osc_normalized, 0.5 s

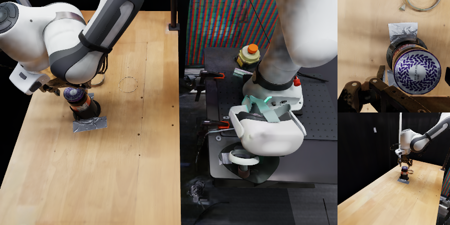R 668 109 132, 4 -15 -99, -98 -18 -1, 88. Camera 320 480 745, 3 -46 -89, -100 -7 0

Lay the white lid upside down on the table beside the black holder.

[0.004, -0.003, 0.070, -0.517, -0.140, 0.168, -1.00]
